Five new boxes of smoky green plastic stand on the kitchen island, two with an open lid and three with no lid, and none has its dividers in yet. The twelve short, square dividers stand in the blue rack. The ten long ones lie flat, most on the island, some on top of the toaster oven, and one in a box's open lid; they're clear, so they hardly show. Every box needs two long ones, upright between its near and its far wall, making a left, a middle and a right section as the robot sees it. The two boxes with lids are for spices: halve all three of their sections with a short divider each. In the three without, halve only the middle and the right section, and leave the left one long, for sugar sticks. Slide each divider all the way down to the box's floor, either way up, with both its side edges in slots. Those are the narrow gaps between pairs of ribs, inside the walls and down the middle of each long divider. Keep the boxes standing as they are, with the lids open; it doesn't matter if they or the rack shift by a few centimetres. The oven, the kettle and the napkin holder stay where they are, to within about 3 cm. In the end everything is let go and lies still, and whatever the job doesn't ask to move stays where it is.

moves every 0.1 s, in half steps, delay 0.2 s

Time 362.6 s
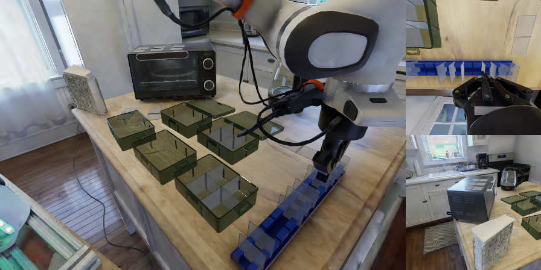C533 R561585334500600499575500566002e448478336

R496498501
hold
hold
hold
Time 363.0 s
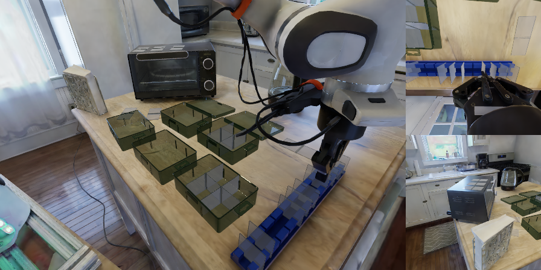C533 R560585334500600500575500566002e447477336

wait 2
R501484498
R501472496
R501438496
R499410496
R495384496
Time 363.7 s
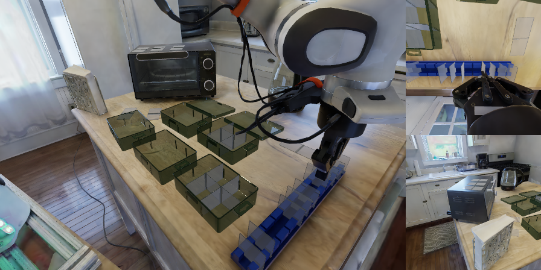C533 R561583335501600500575499566002e446475335

R492372498
R472394516
R455422534496504505498
R459460529496504505498
